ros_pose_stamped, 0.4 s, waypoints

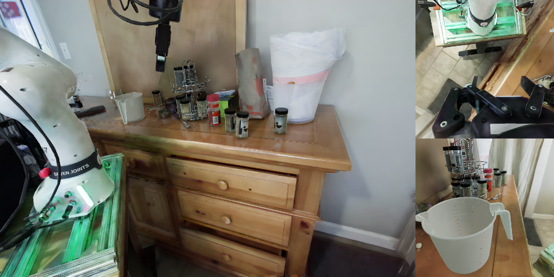R 279 -17 282, -26 10 -96, 15 99 6, 87. Camera 216 -591 348, 26 85 -45, 94 -33 -9
pose: {position: {x: 0.2788, y: -0.0170, z: 0.2821}, orientation: {x: -0.072, y: -0.987, z: -0.041, w: 0.136}}
gripper: {position: 0.0866}

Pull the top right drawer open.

pose: {position: {x: 0.2903, y: -0.0215, z: 0.2609}, orientation: {x: -0.041, y: -0.990, z: -0.070, w: 0.117}}
gripper: {position: 0.0663}
